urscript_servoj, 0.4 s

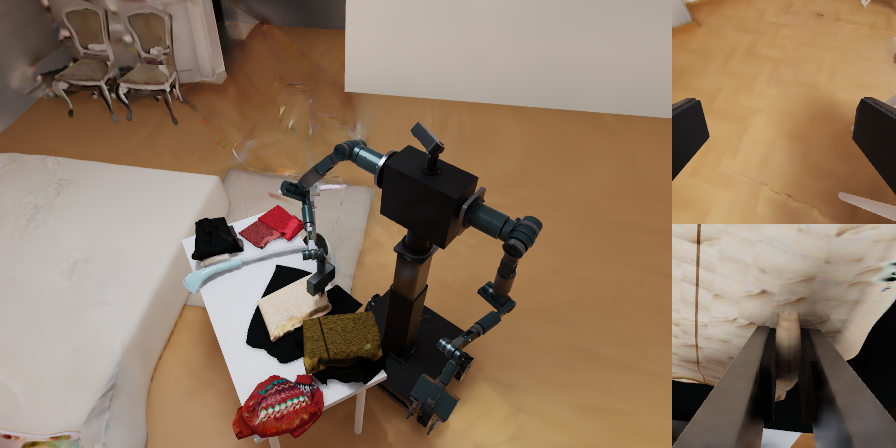R joints -71 54 33 -97 34 77 139, 357 -294 69, 5 0 -100, -100 -1 -5, 9. L joints -79 -89 102 -104 15 46 -19, 602 415 185, 75 1 -66, 1 -100 0, 80. Torso joints 252. Base. Head -29 49. Camera 1290 618 1845, -53 -47 -71, -66 75 0
servoj([-1.2439, 0.9441, 0.5829, -1.6918, 0.5891, 1.3446, 2.4237]) # right
rq_move(226) # right
servoj([-1.3875, -1.5544, 1.7889, -1.8080, 0.2690, 0.8004, -0.3234]) # left
rq_move(0) # left
set_torso([0.252])
set_base([0.000, 0.000, 0.0000])
set_head([-0.4983, 0.8497])

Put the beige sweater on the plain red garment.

servoj([-1.2303, 0.9286, 0.5846, -1.7383, 0.6104, 1.3885, 2.4370]) # right
rq_move(255) # right
set_base([0.000, 0.000, -0.0006])
set_head([-0.4965, 0.8488])
